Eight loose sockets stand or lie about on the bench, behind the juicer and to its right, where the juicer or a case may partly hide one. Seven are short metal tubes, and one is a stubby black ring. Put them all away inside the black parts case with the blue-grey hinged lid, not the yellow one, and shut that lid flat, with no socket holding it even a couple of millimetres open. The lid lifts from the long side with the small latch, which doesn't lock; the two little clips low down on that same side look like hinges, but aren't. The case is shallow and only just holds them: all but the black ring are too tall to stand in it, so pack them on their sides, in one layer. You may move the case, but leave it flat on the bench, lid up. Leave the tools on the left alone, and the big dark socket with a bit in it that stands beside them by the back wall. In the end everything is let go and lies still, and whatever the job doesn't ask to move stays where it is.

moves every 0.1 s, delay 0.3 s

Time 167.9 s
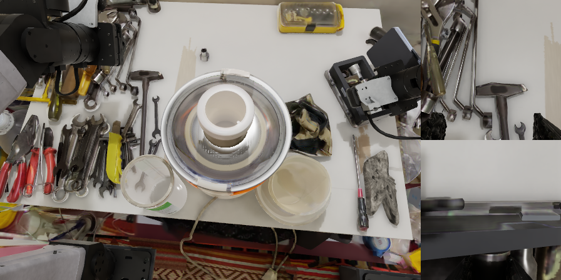C571 R584646327469592523467467588022 L450608339505578562600499492056

R498500499
R498500498
R498500498
hold
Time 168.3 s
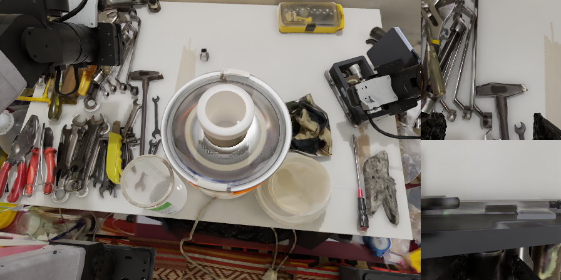C571 R583646328469592524467466588029 L450608339505578562600499492056

R501485498
R502469499
R499455499
R497442499
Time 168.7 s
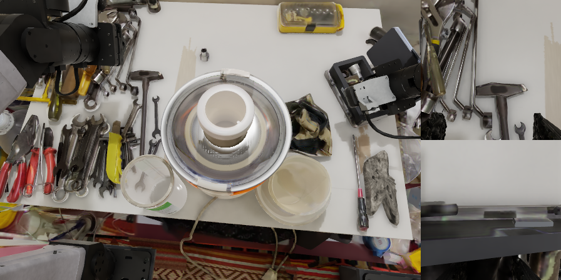C571 R582646328469592523466466588029 L450608339505578562600499492056

R486451506501505502500
R478466513501510505500
R475483516500512507500
R473492521499514509500
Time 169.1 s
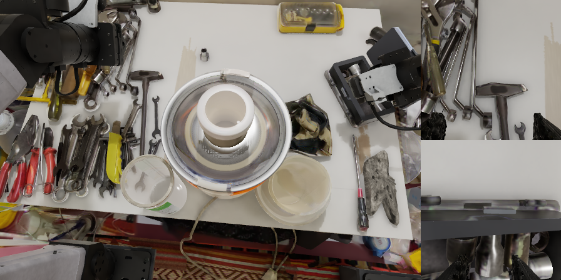C571 R581637330469592525466464587029 L450608339505578562600499492056

R471496529501515511500
R468499536502515512500
R464500537503515514504
R462497539504515516500
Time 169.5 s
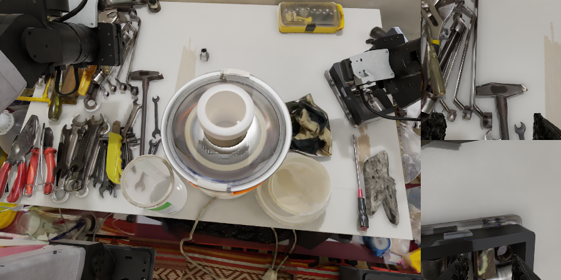C571 R573632333467590528476463590029 L450608339505578562600499492056

R462495539504515516500
R460493538504514517500
R458492537504514518500
R458492535504513518500
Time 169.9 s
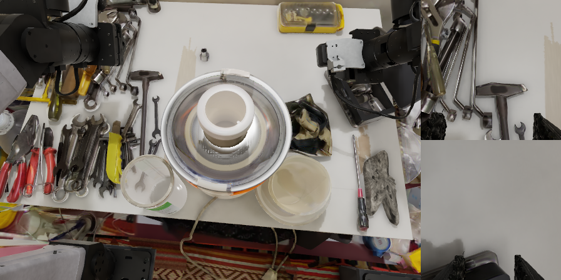C571 R563634341461586533492462592032 L450608339505578562600499492056

R456491533503512519500
R455490533502512520500
R456489531502511519500
R455489528502510520506
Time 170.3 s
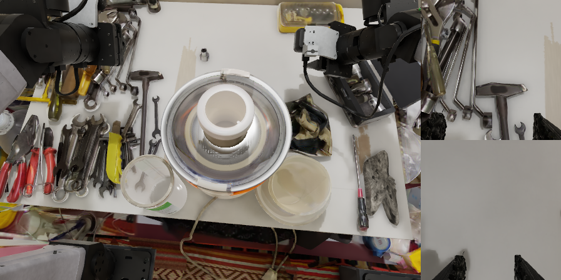C571 R550636348454580538509462592032 L450608339505578562600499492056

R453489526501510521506
R455489525501509520500
R454488523500509521500
R452487522500508521500
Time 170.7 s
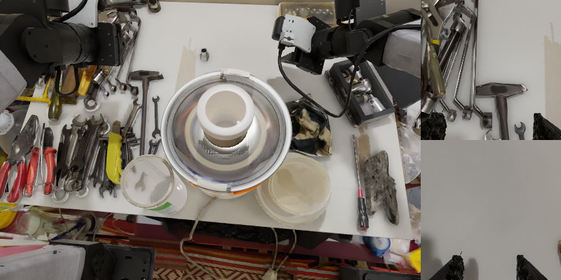C571 R537637353446574541524466591036 L450608339505578562600499492056

R456486520500507520500
R454485518500506521500
R455485515499506521500
R457485514499505520500
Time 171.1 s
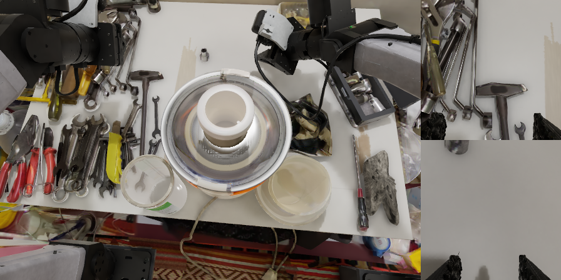C571 R524638356439566543536476590037 L450608339505578562600499492056

R468485513501504516500
R473484512501503514505
R478484512501503513505
R478485512502502512500
